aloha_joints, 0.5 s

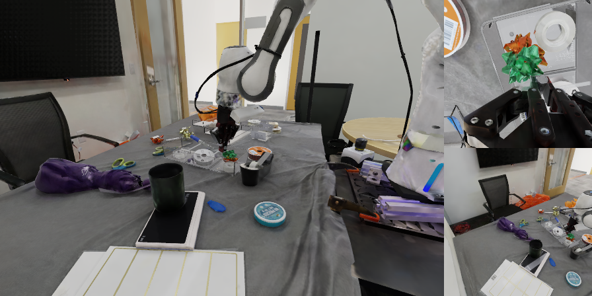R joints -1 27 -3 -129 -11 166 28, 572 -34 68, 15 -7 -99, 39 92 0, 13. Camera 298 636 354, 36 -86 -37, -92 -38 -1
[-0.019, 0.478, -0.046, -2.257, -0.186, 2.895, 0.492, 0.15]

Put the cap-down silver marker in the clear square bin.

[0.023, 0.360, -0.051, -2.344, -0.197, 2.858, 0.534, 0.00]
